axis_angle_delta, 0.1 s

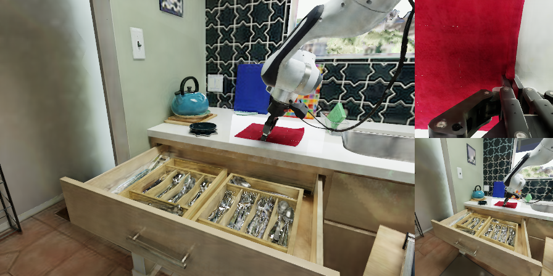R 570 -226 19, 31 9 -95, -28 96 0, 9. Camera 131 530 310, 68 -66 -33, -70 -72 0

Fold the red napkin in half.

position: -0.3 0.1 -0.1; rotation: 0.56 0.68 -0.47 0.4; gripper: 0.0
